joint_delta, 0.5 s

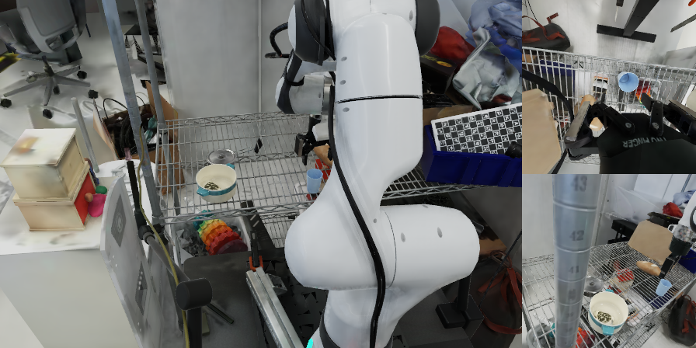R joints -2 36 -5 -111 6 146 -22, 612 -74 93, -2 0 -100, -20 98 1, 80. Camera -336 197 858, 76 -8 -64, -10 -99 0

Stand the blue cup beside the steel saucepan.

R508460499419504550515499
